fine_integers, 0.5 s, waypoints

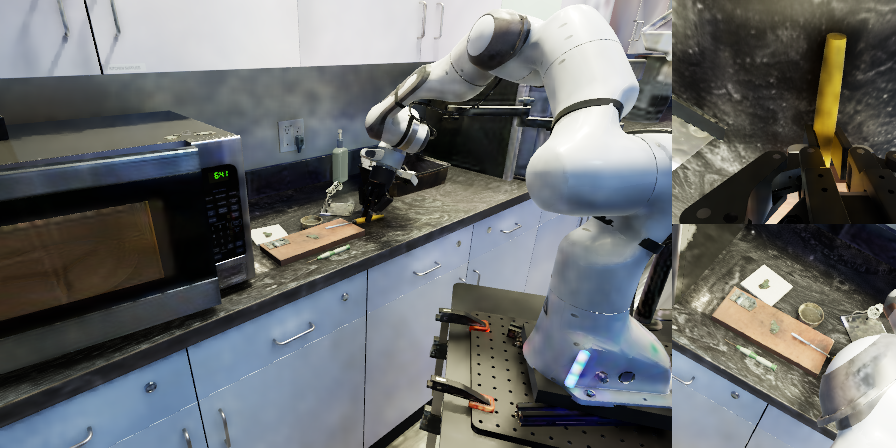R 461 -474 19, 26 38 -89, -82 57 0, 16. Camera 232 610 496, 26 -87 -41, -96 -28 -1
46110,-47429,1940,-12612,23958,3042,1566

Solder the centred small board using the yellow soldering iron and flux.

45895,-47334,2051,-12556,24019,3054,2
